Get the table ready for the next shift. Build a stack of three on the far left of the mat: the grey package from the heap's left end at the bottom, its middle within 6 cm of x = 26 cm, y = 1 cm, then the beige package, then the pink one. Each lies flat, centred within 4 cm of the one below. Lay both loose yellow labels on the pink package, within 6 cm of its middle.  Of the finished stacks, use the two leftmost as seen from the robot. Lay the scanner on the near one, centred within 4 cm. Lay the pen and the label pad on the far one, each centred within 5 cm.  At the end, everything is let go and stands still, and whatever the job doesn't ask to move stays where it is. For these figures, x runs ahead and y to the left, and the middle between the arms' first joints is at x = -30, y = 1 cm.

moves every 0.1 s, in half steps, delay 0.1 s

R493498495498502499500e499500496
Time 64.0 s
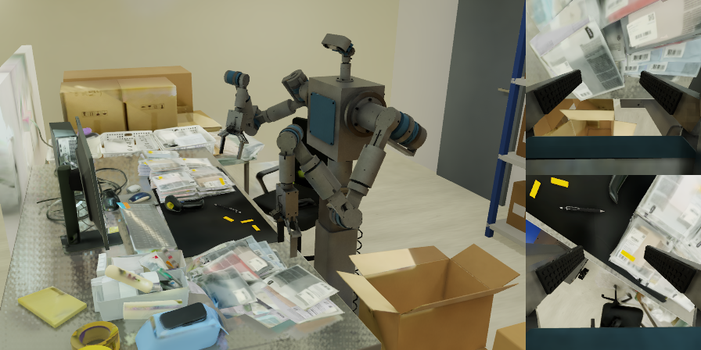C520 R462678792480597486418491556093e487654845 L519691596502600501467500594093e566659594

R477492477494506500500e493502485 L498498495
R455486458487512500500e488502468 L498498495
R434482442482518498500e485504454
R418482432479524494500e481502442
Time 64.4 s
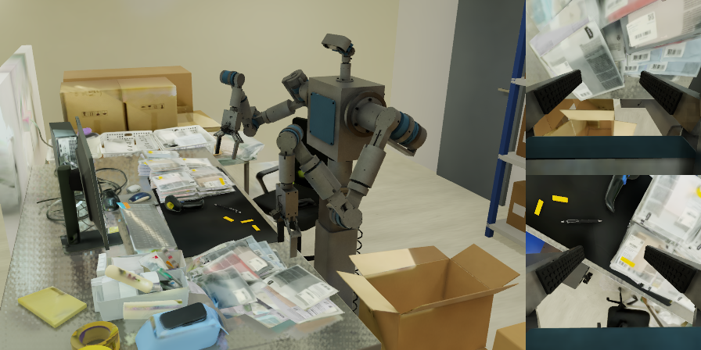C520 R455676786480596482423496564093e486654840 L519691596502600501467500594093e566659594

R407486428479528493500e479500429
R401492426482530491500e479496418
R401502426485530488500e479492412
R409518429490530486500e483486407
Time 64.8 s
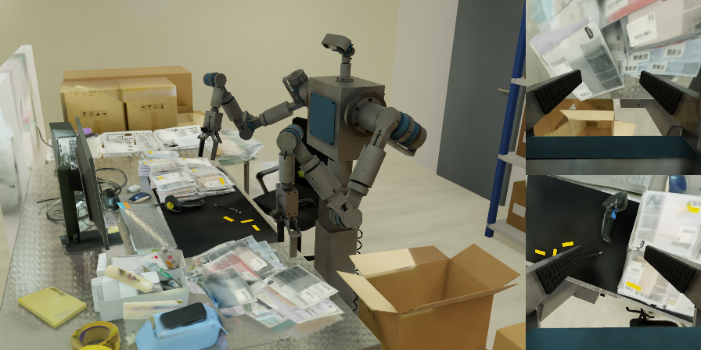C520 R437674774481595473437510577093e481654827 L519691596502600501467500594093e566659594

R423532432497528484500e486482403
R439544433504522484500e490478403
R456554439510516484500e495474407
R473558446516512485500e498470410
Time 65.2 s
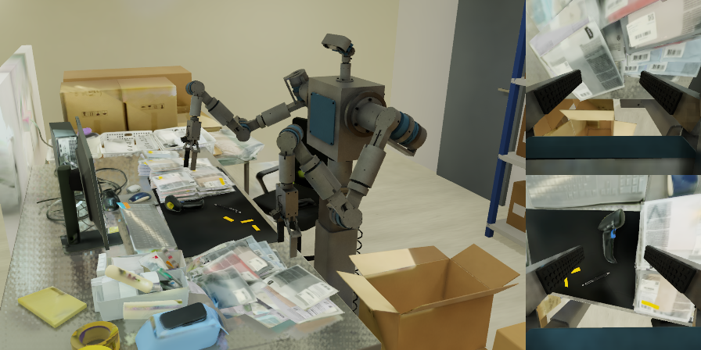C520 R419683759489597476459517590093e478650804 L519691596502600501467500594093e566659594

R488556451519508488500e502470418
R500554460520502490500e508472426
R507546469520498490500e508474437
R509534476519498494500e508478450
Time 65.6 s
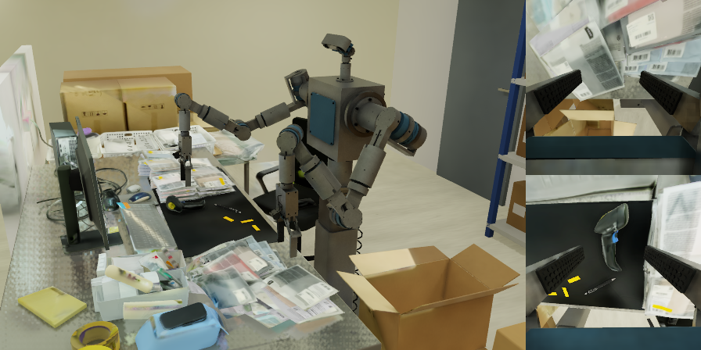C520 R418696750499600492466507594093e479644788 L519691596502600501467500594093e566659594

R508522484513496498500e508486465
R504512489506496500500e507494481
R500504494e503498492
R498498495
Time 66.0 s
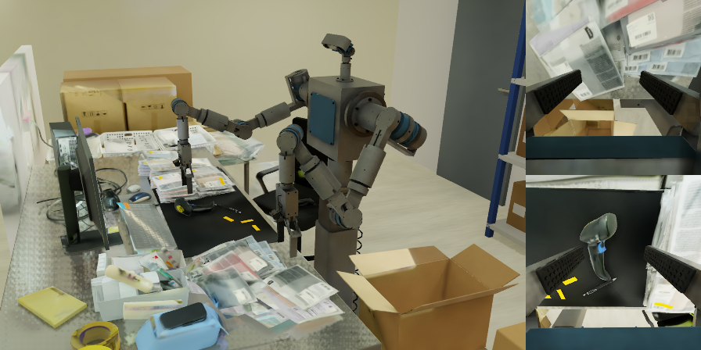C520 R420701748502600501464500593093e480641781 L519691596502600501467500594093e566659594

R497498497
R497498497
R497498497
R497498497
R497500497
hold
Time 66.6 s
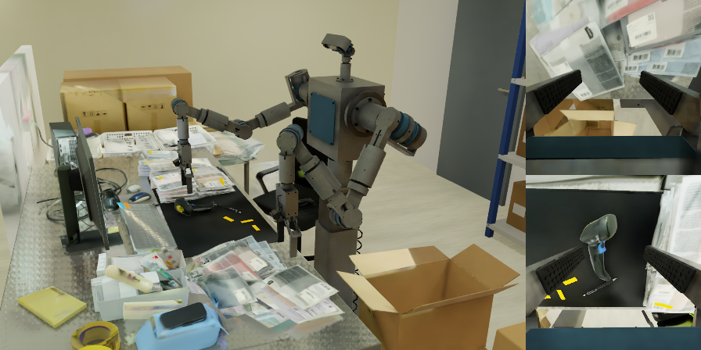C520 R420700747501600501464500593093e480641781 L519691596502600501467500594093e566659594

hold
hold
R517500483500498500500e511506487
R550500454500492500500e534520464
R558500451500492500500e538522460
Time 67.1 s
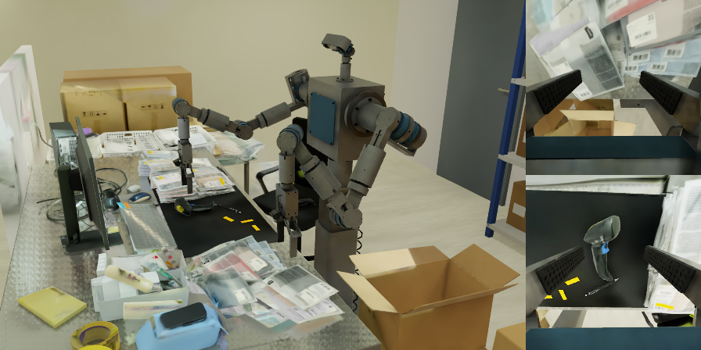C520 R422700744500600500462500593093e481641779 L519691596502600501467500594093e566659594

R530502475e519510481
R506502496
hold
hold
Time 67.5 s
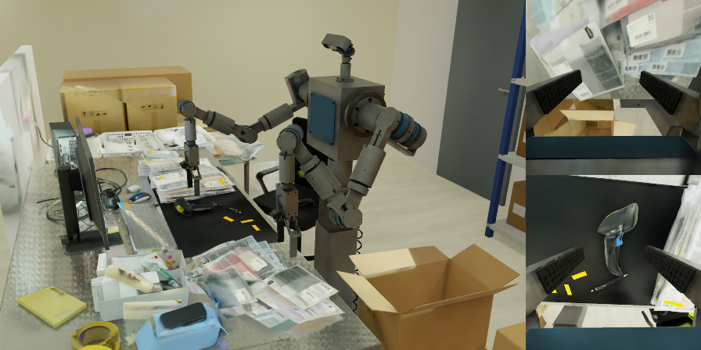C520 R428700739500600501459500591093e486645775 L519691596502600501467500594093e566659594

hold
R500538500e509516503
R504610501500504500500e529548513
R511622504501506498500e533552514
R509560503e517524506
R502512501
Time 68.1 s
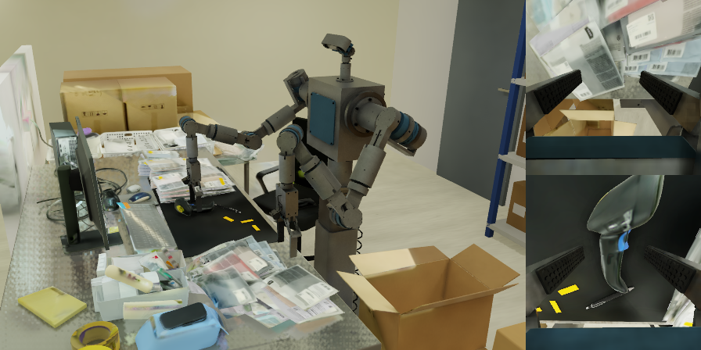C520 R429718740501600501462500592093e491652777 L519691596502600501467500594093e566659594

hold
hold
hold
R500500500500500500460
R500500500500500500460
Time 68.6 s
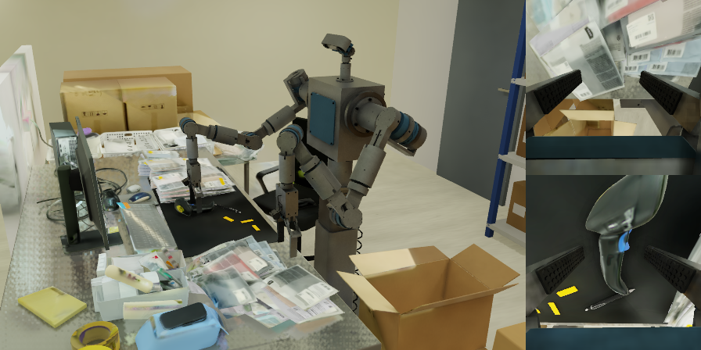C520 R429719740501600501462500592088e491652777 L519691596502600501467500594093e566659594

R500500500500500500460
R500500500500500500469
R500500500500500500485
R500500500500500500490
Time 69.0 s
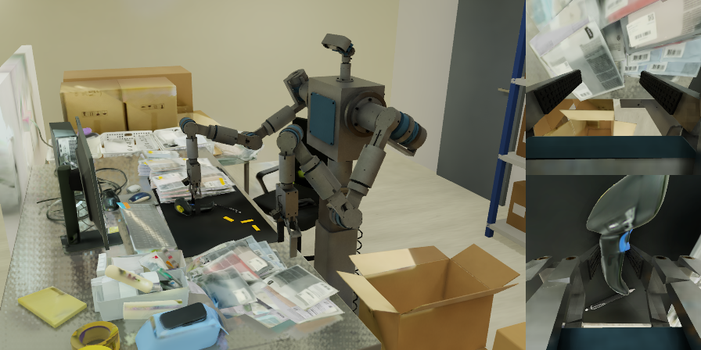C520 R429719740501600501462500592041e491652777 L519691596502600501467500594093e566659594

R500500500500500500490
R500500500500500500490
R500470500
R500440500
R505438534499508502490
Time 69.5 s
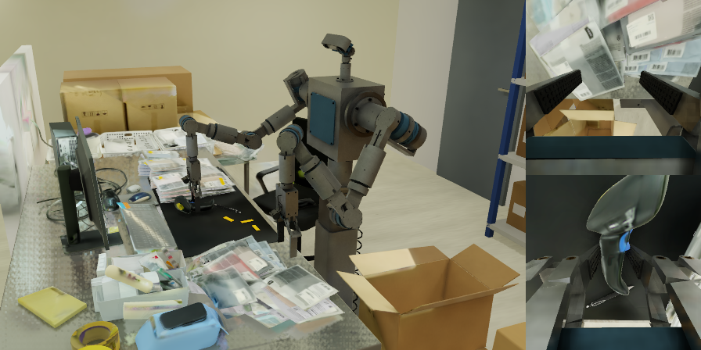C520 R429715740501600501462500592041e490651777 L519691596502600501467500594093e566659594

R512446566500514500490
R515452576500516500490
R515452576500516500490
R517454576501516498490
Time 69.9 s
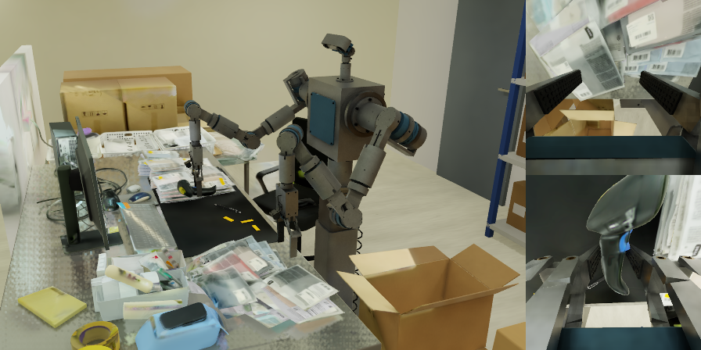C520 R431702753500600500471500596041e489653782 L519691596502600501467500594093e566659594

R515452576500516500490
R515450578500516500490
R515450578500516500490
R515450578500516500490
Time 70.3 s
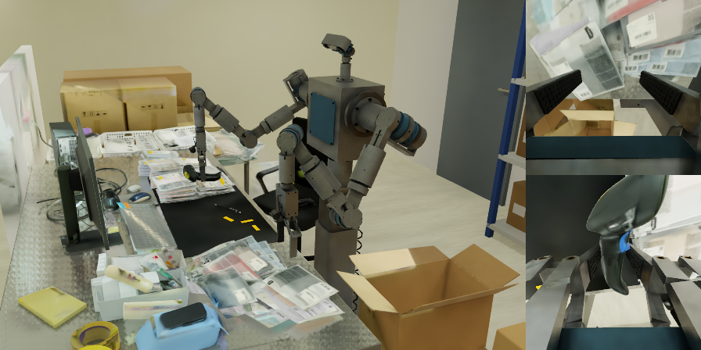C520 R435691769501600500483500599041e485653789 L519691596502600501467500594093e566659594

R515450578500516500490
R513450577500516500490
R513450577500516500490e479484535
R508472543500508500490e490492516
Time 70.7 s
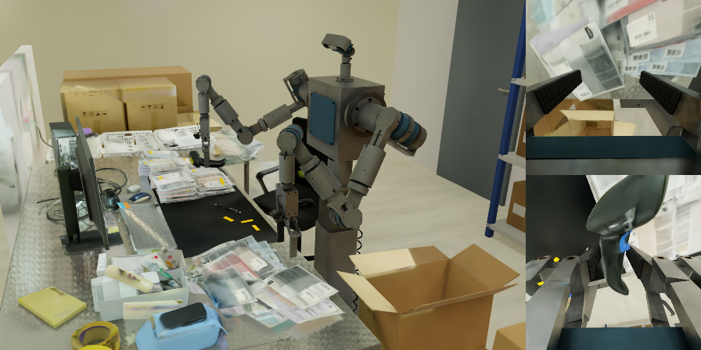C520 R438681786502600500495500600041e481652797 L519691596502600501467500594093e566659594

R501494509
hold
hold
R501516509e509514503
R503556533497498501490e530540517
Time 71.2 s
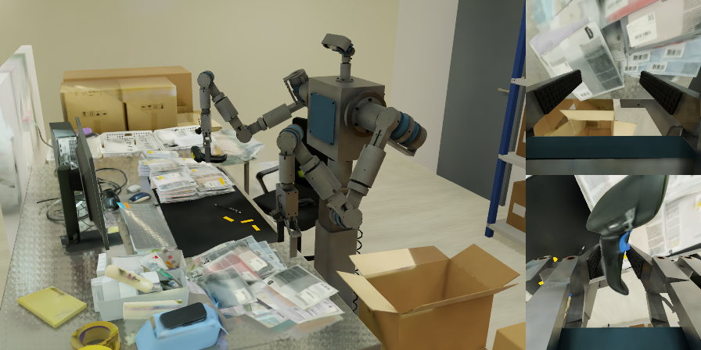C520 R439679790501600500498500600041e481652800 L519691596502600501467500594093e566659594

R509596563e552566532
R517612587e567574539
R522602591503502499490e563562538
R521568565e544540526
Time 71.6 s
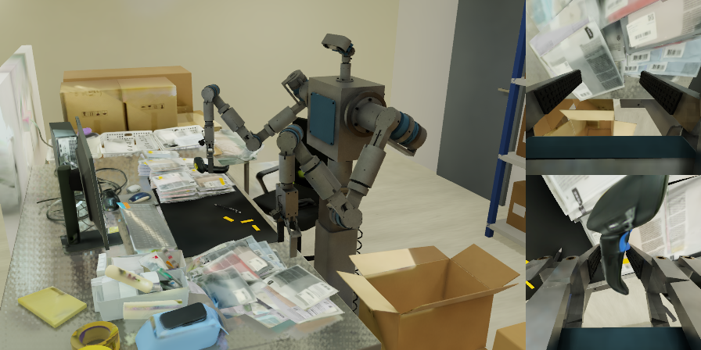C520 R441698804501600499496501600041e491663805 L519691596502600501467500594093e566659594

R510526525e517514511
R502504505
hold
hold
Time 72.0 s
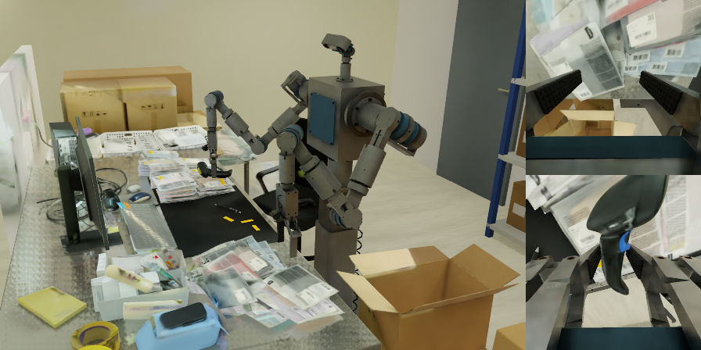C520 R443704810501600500497500600041e496668808 L519691596502600501467500594093e566659594

hold
R499502497
R500504500
R500504500
R500504500
R500506500501502498490
R500506500
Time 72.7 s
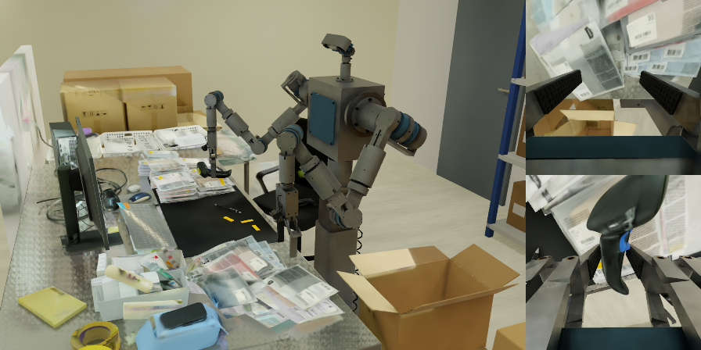C520 R443704810501600500497500600041e496668808 L519691596502600501467500594093e566659594

R500504500
R500504500
R500504500e505502487
R500506500e505502485
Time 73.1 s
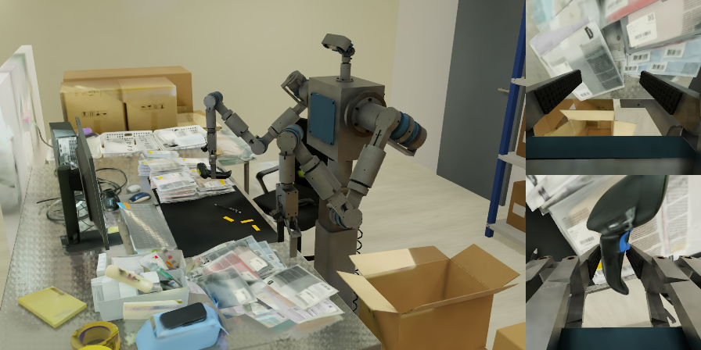C520 R443705810502600500497500600041e496668808 L519691596502600501467500594093e566659594

R501506498
R501504498
R500504500
R500504500
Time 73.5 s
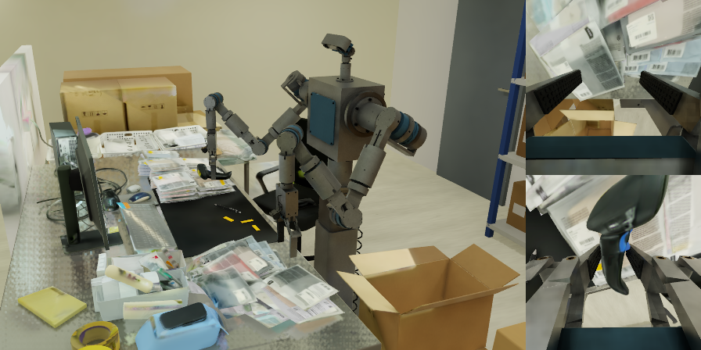C520 R443706810502600500498500600041e497668806 L519691596502600501467500594093e566659594

R500506500
R500500500
R500500500
hold
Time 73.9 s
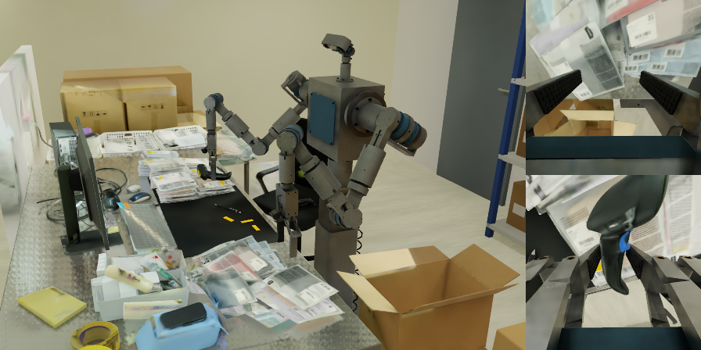C520 R442707810501600500497500600041e497668806 L519691596502600501467500594093e566659594

hold
R500500500500500500522
R500500500500500500522
R500500500500500500517
hold
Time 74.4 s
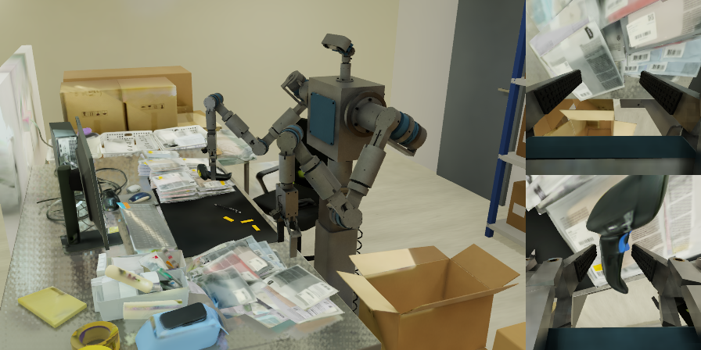C520 R442707810501600500497500600060e497668806 L519691596502600501467500594093e566659594

hold
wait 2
R500454500
R500406500
R498434495499516502500
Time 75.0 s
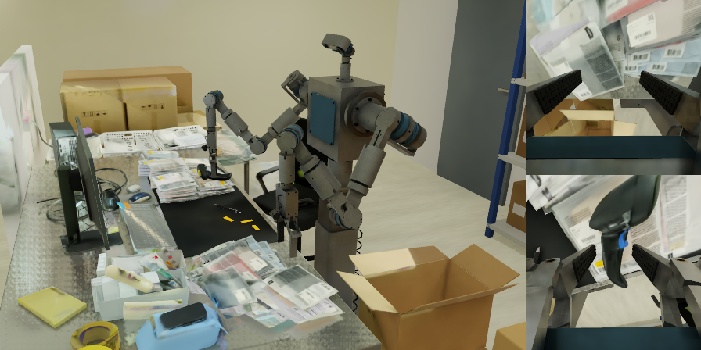C520 R443701810502600500498500600061e495666806 L519691596502600501467500594093e566659594

R502476488500530500500
R506488483500532500500
R504488484502532501500
R504490482500532500500e502490454
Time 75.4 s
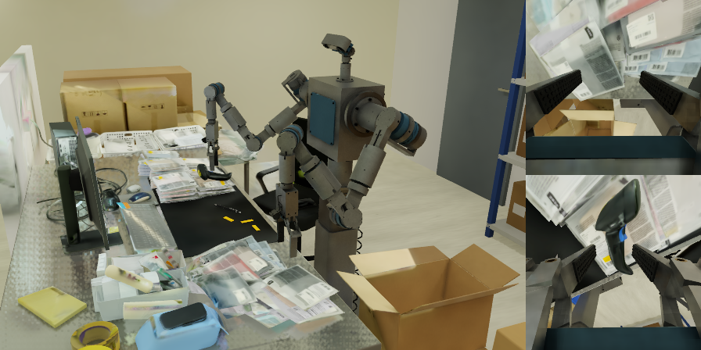C520 R444694808502600500515500599061e491662803 L519691596502600501467500594093e566659594

R504490482499532502500e503488450
R506490483500534500500
R506490483500532500500
R504488482500532500500
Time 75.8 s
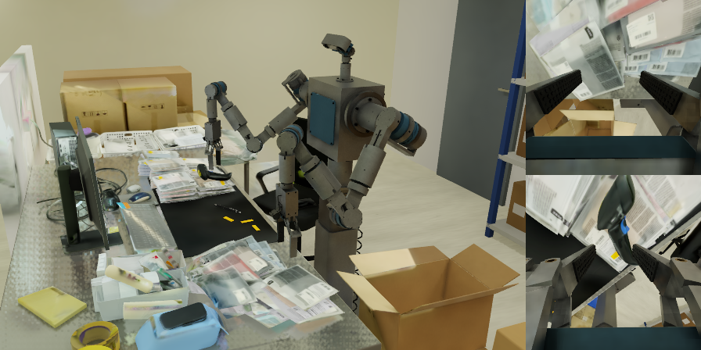C520 R445692804502600500543499590061e491660794 L519691596502600501467500594093e566659594

R504488482500532500500e504484455
R503494491500518500500e504488465
R501500496
hold
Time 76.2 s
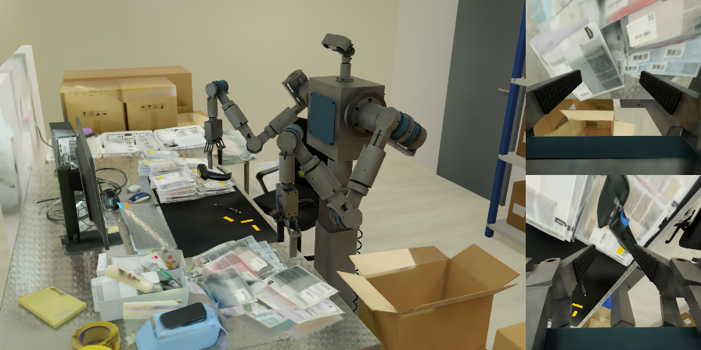C520 R446690801502600500558499581061e491658787 L519691596502600501467500594093e566659594

hold
hold
R500502494e505504498
R500514477504500501500e515510493
R500530453506498502500e529520485
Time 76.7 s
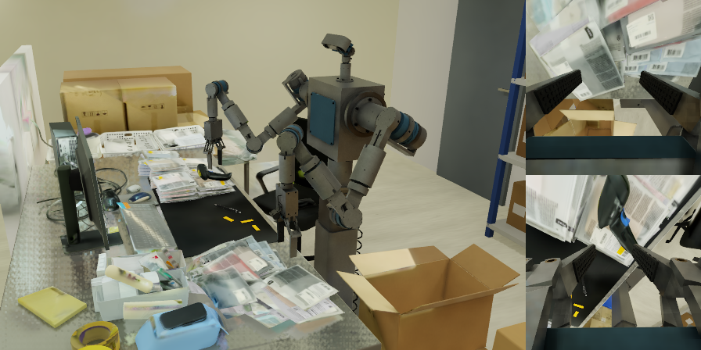C520 R445690800501600501559499581061e493658787 L519691596502600501467500594093e566659594

R504542429506496502500e540526478
R514552409e549528475
R524558392502498501500e556530474
R537562379e561528473
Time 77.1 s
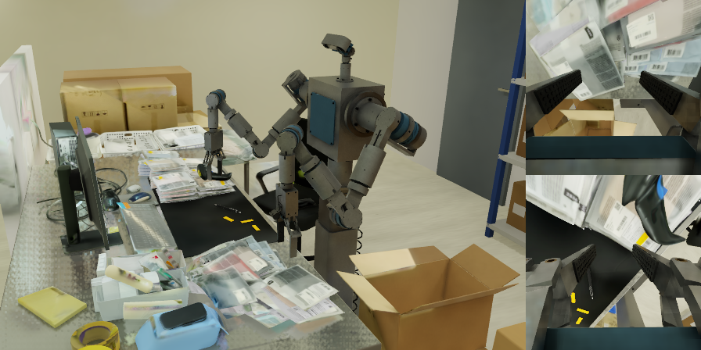C520 R447700783499600504559497581061e501664782 L519691596502600501467500594093e566659594

R547560377498496499500e562526476
R555554382494496498500e557522478
R557546395494498498500e551518482
R550536420494498498500e539512486
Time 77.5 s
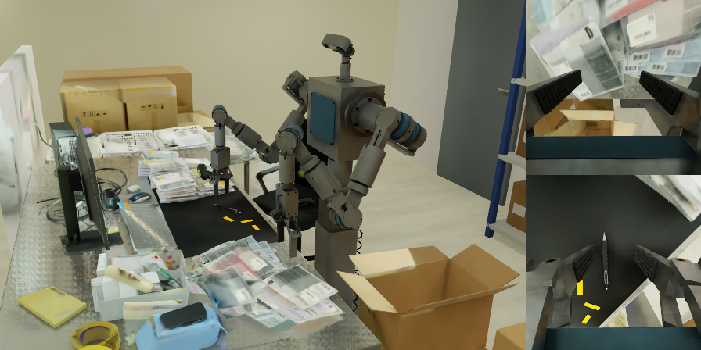C520 R455711761500600503559498581061e512668778 L519691596502600501467500594093e566659594

R532520454e524506492
R512506483e508502496
R501502496
hold
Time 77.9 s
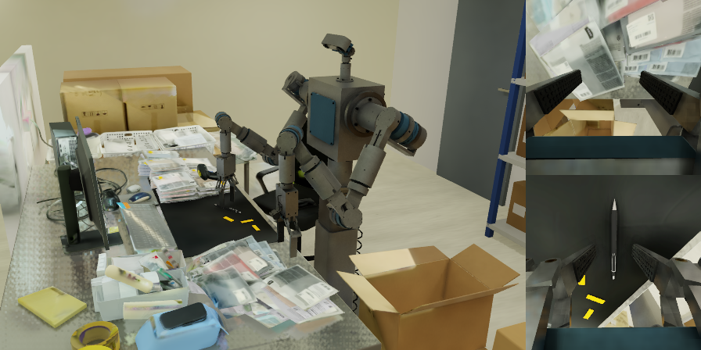C520 R462716749500600500558500581061e518670776 L519691596502600501467500594093e566659594

hold
hold
R500506500500502500500e502500501
R499520502e508504503
R499522502501502498500e508504503
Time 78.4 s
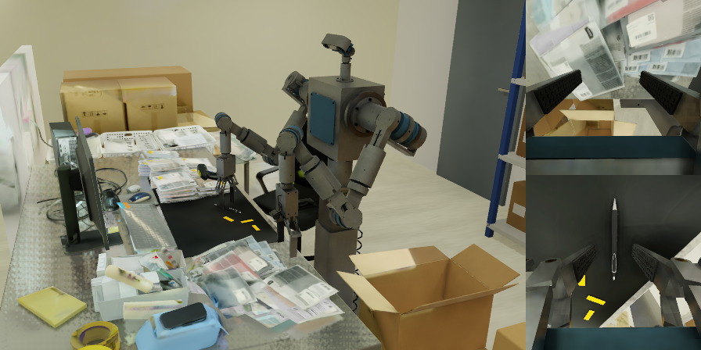C520 R462716749500600500559500581061e518670776 L519691596502600501467500594093e566659594

R499510502e502502501
hold
hold
hold
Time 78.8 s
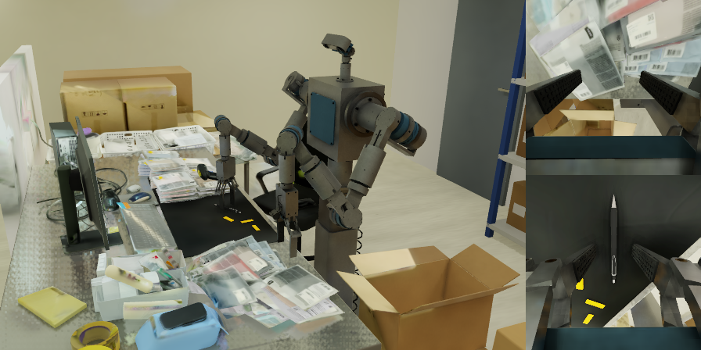C520 R462719750501600501559499581061e519671776 L519691596502600501467500594093e566659594

hold
R500502500499500502466
R500504500499500502466
R501506498500500500478
R498504499e486506521
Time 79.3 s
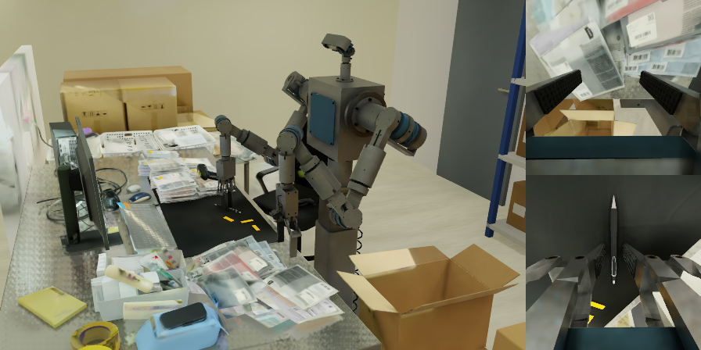C520 R462720750501600500559499580028e519671777 L519691596502600501467500594093e566659594

R500504500e485508524
R501506503
R500500500
R500500500
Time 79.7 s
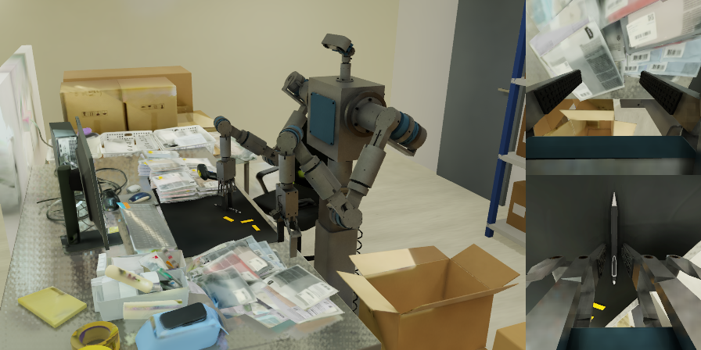C520 R462720749501600500559499581026e518672779 L519691596502600501467500594093e566659594

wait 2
R500500500500500500495
R500500500500500500495
R500500500500500500492
R500500500500500500492
R500500500500500500492
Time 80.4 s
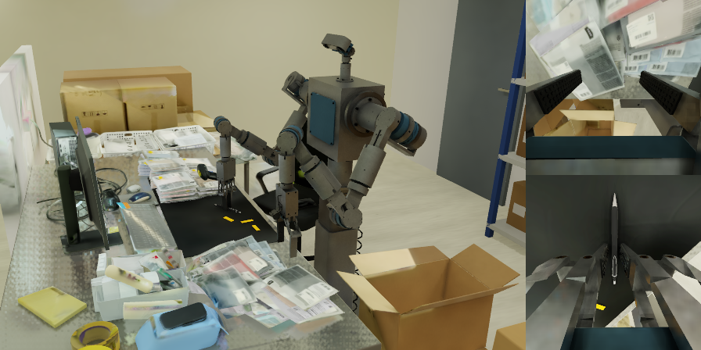C520 R462720749501600500559499581021e518672779 L519691596502600501467500594093e566659594

R500500500500500500493
R500500500500500500494
R500500500500500500495
R500500500500500500495
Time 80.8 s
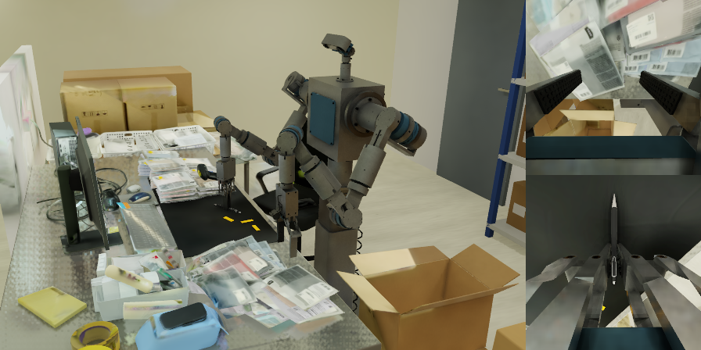C520 R462720749501600500559499580009e518672779 L519691596502600501467500594093e566659594

R500500500500500500495
R500500500500500500495
R500488500500500500506
R500476500
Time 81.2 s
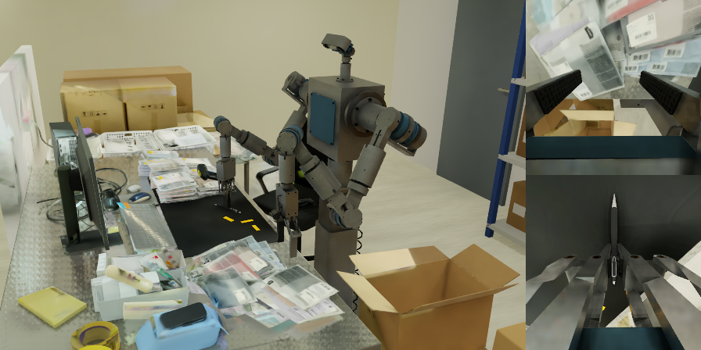C520 R462720749501600500559499580008e517672779 L519691596502600501467500594093e566659594

R472462520500514500500
R441450540499528502500
R430446547499532504500e434472519
R432446546497532503500e433470520
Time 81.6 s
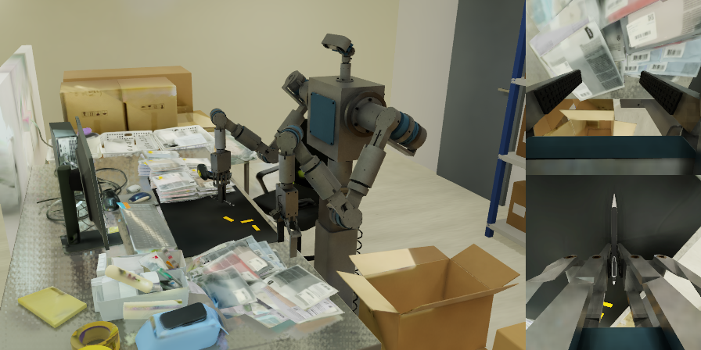C520 R454712755500600500570500572008e510668779 L519691596502600501467500594093e566659594

R432446546499532502500
R431446545499532502500
R431446545499532504500
R432446548499532504500
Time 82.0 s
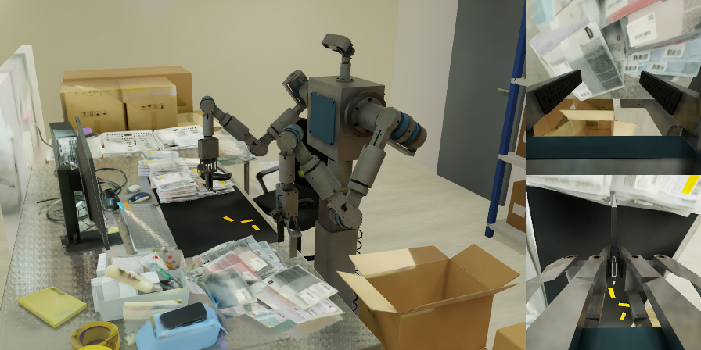C520 R440700764498600499585502552008e496660782 L519691596502600501467500594093e566659594

R432446546497532503500
R432446546497532501500
R463468527499516502500
R491492507
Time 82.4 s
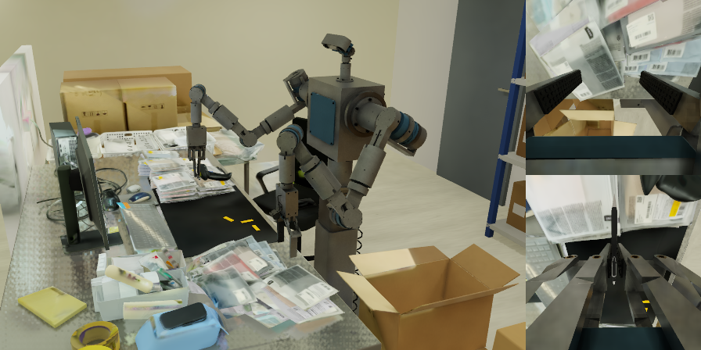C520 R426689774496600498595504531008e486651785 L519691596502600501467500594093e566659594

hold
hold
hold
R489504507e494494504
R460514524503500499500e482486515
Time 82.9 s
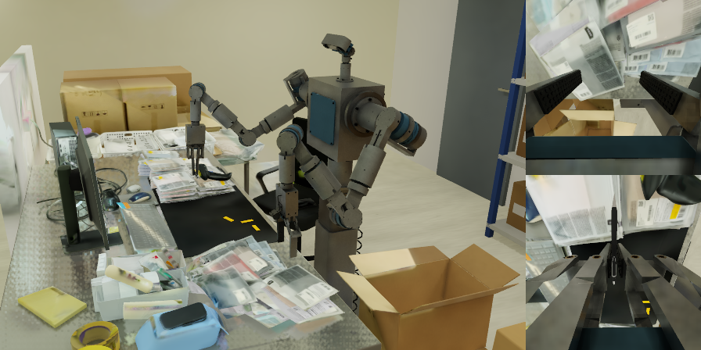C520 R425689774495600498595505531008e484650786 L519691596502600501467500594093e566659594

R431526545e470476530
R416536557e467472539
R418536557e466470541
R433532550e472474537
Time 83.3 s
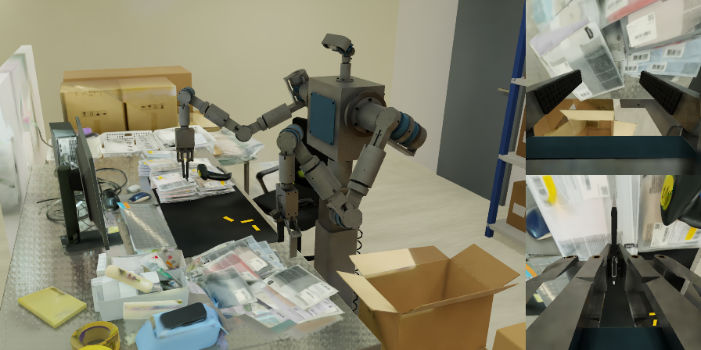C520 R411696784497600500595503531008e479646791 L519691596502600501467500594093e566659594

R461520533497502501500e483484524
R485508512e495494509
hold
hold
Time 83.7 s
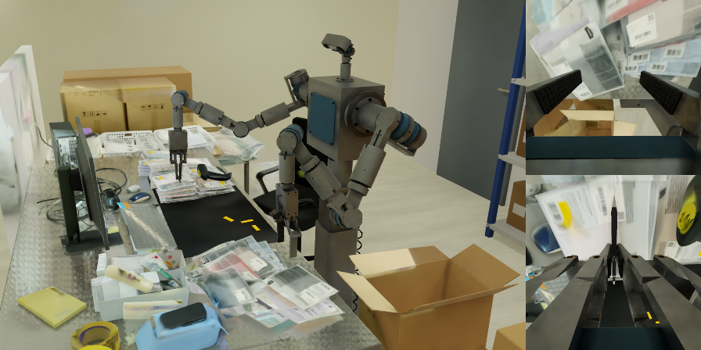C520 R403700789496600499595504530008e476643796 L519691596502600501467500594093e566659594

hold
hold
R500500500500500500520
R499500502500500500520
R500500500500500500514
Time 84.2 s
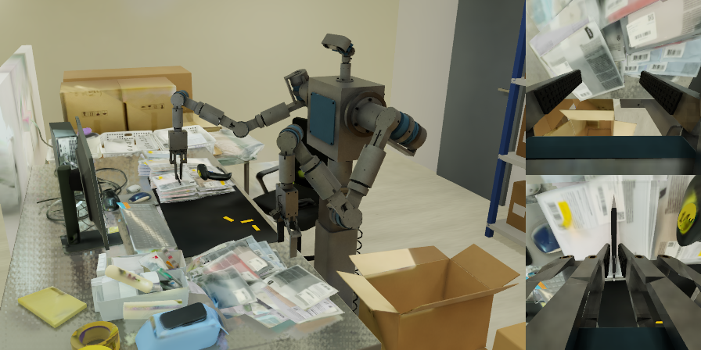C520 R403700789496600499595504530020e476643796 L519691596502600501467500594093e566659594

hold
hold
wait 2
R500486500
R500476500
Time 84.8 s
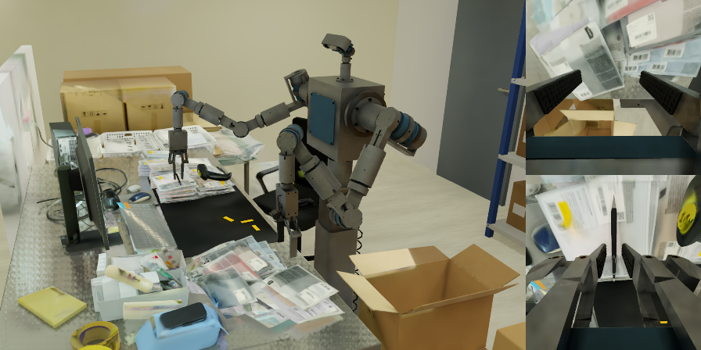C520 R403699789496600498595504530027e476643795 L519691596502600501467500594093e566659594

R521464478506484500500
R542456455512468502500
R548456449514466503500
R548454449514468503500
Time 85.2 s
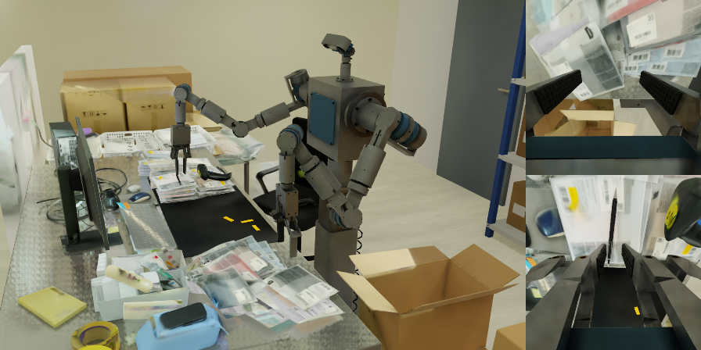C520 R409690783494600503589504545027e477642791 L519691596502600501467500594093e566659594

R526474469506482502500
R505496491
hold
hold
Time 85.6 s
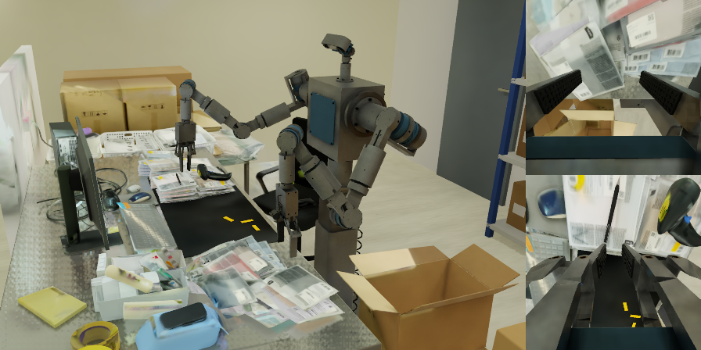C520 R413686778493600507584502554027e479643787 L519691596502600501467500594093e566659594

hold
R509510486502500501500e506508494
R532536446506496500500e525526477
R564566393510490502500e550548461
R602588354512486502500e573562450
R638598335510482502500e590566445
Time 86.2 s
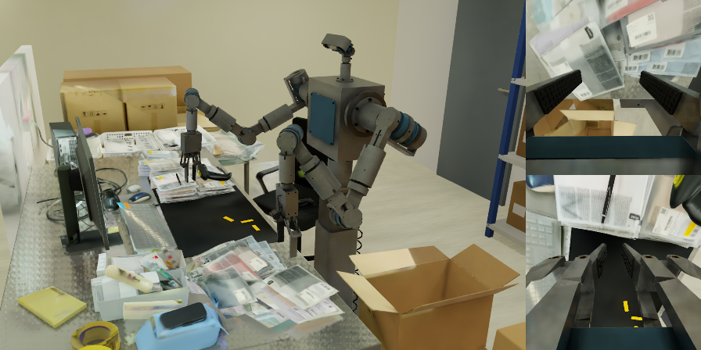C520 R423696762491599512582500558027e487650782 L519691596502600501467500594093e566659594

R662596333504478499500e597562450
R669582349500478500500e593550459
R650558384498484499500e579536469
R597532433499490497500e547518481
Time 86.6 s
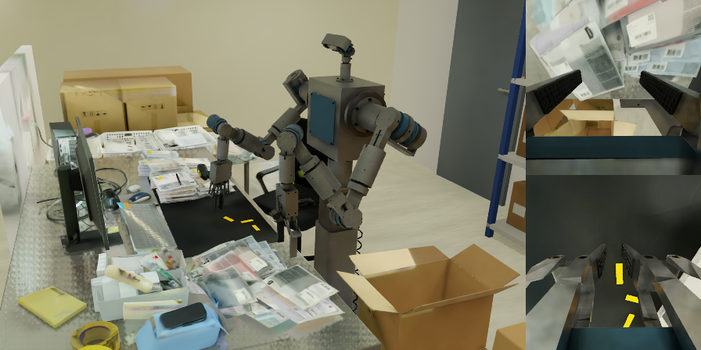C520 R457715730489598514573499568027e505662772 L519691596502600501467500594093e566659594

R537512475e518506492
R506502496
hold
hold
